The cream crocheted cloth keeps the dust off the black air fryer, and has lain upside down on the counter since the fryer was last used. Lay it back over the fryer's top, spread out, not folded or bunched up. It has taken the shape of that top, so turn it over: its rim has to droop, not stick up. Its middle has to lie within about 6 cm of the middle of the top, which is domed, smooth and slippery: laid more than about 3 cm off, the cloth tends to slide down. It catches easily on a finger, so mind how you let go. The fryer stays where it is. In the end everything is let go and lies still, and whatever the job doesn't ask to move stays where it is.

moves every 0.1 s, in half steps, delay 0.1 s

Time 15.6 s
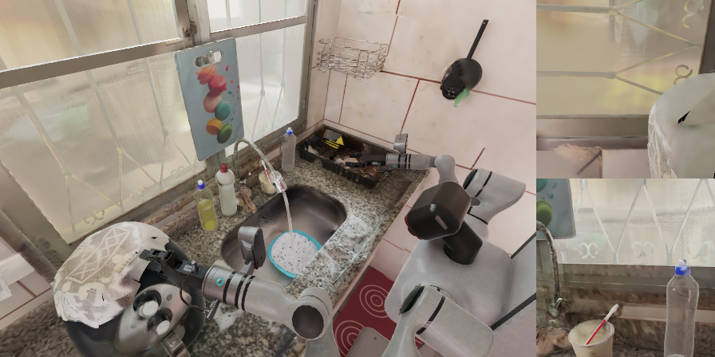C540 R585658472414527543545501589064e666674403 L443616325407510534510600497034e531640256

L544522493492504481500
L548512498490506479500
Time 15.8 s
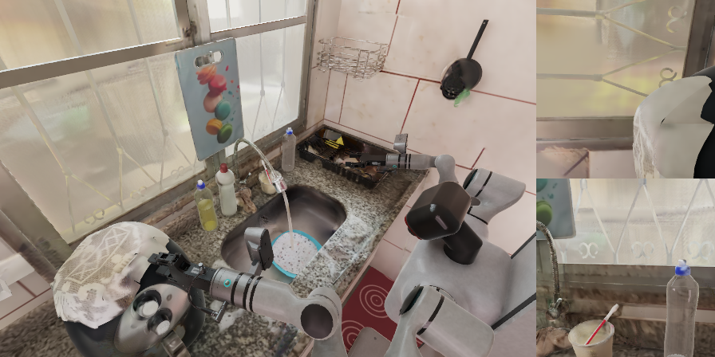C540 R585658472414527543545501589064e666674403 L449618324408518536517598494034e531636254

L548508498490506479500
L540500500491506484500
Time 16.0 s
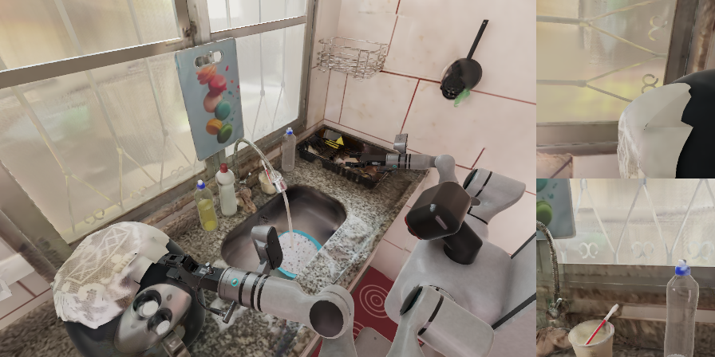C540 R585658472414527543545501589064e666674403 L452619324410524537523597491034e531632253

L531498500494506487500
L524496498495504488500
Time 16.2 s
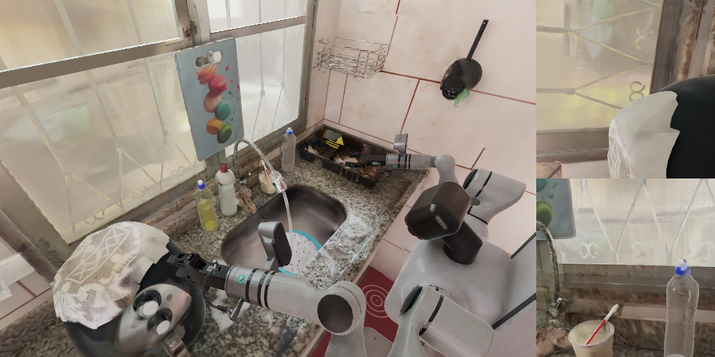C540 R585658472414527543545501589064e666674403 L456619324413530538528595488034e530626251

L520496499495504491500
L517496498495502494500
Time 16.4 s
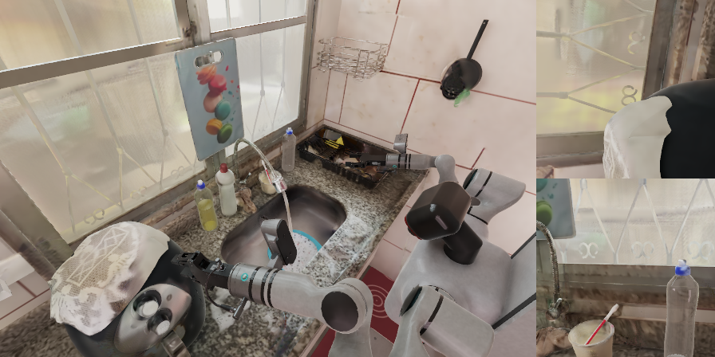C540 R585658472414527543545501589064e666674403 L459618324414534539531594487034e530623251

L516496500495502494500
L514496501498502494500
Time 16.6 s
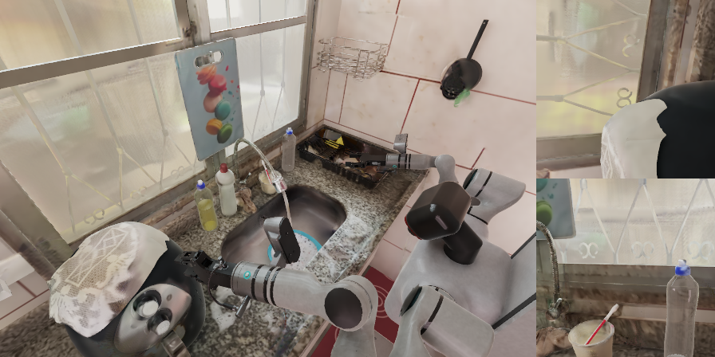C540 R585658472414527543545501589064e666674403 L461618324416537539534593484034e530620251

L514494501498502494500
L514496498496502493500
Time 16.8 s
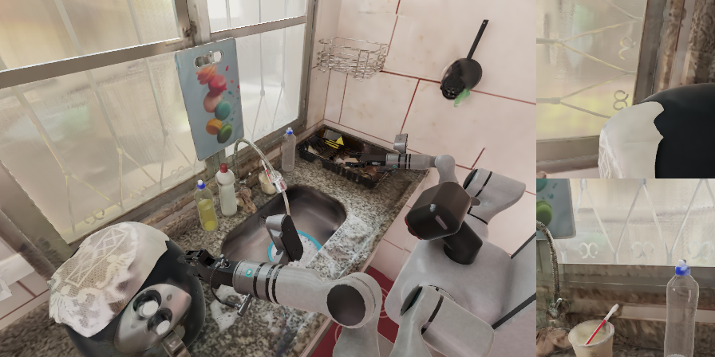C540 R585658472414527543545501589064e666674403 L462618324417539539536592483034e530618251

L508496501
hold
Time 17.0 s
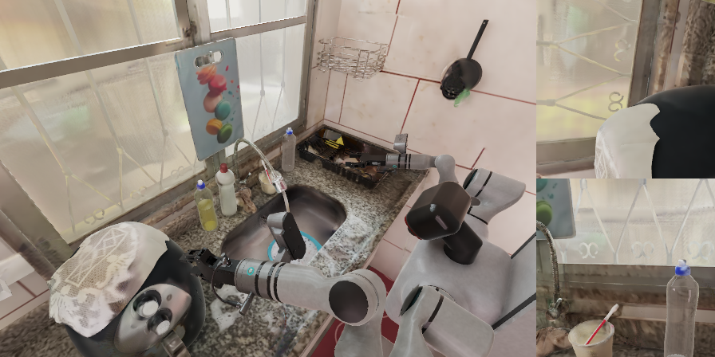C540 R585658472414527543545501589064e666674403 L463617324418541539537591483034e530617251

hold
hold
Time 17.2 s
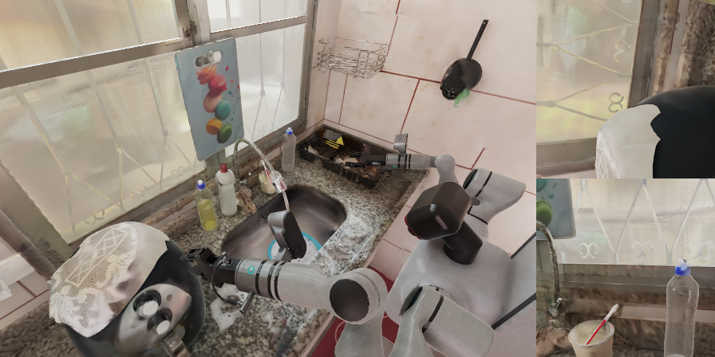C540 R585658472414527543545501589064e666674403 L463617324418541539537591482034e530616251

hold
hold
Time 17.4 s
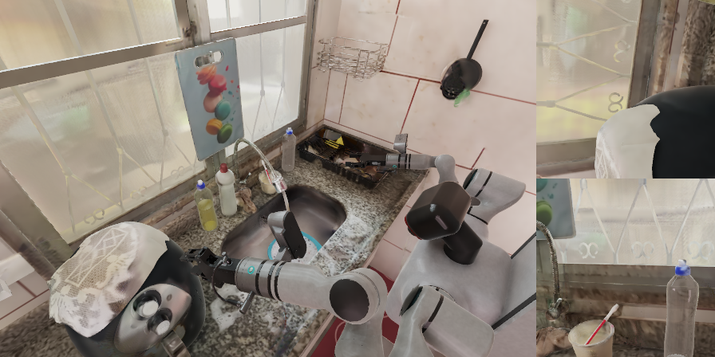C540 R585658472414527543545501589064e666674403 L463617324418541539537591482034e530616251

hold
hold
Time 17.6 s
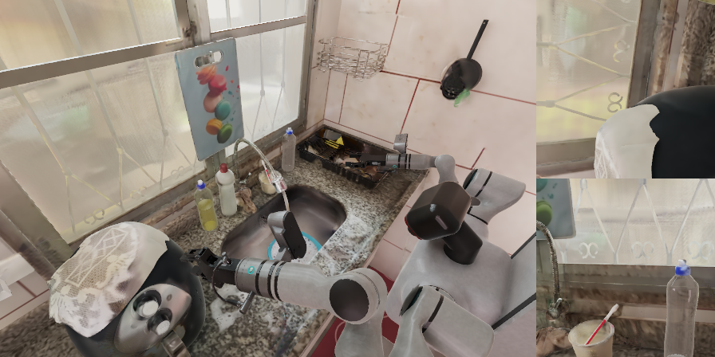C540 R585658472414527543545501589064e666674403 L463617324418541539537591482034e530616251

hold
hold
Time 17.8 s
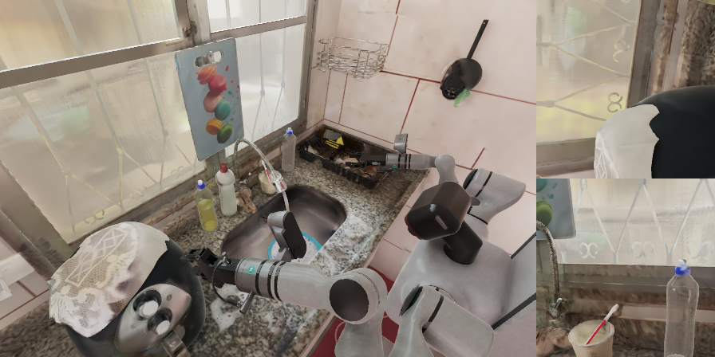C540 R585658472414527543545501589064e666674403 L463617324418541539537591482034e530616251

hold
hold
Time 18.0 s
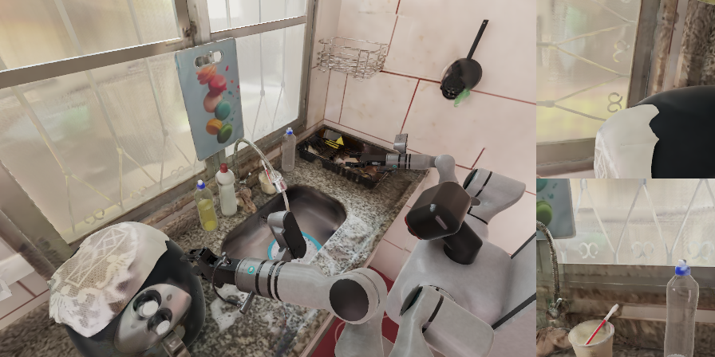C540 R585658472414527543545501589064e666674403 L463617324418541539537591482034e530616251

hold
hold
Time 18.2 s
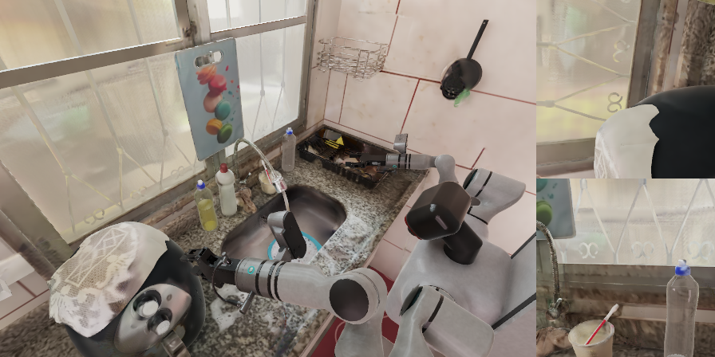C540 R585658472414527543545501589064e666674403 L463617324418541539537591482034e530616251

done
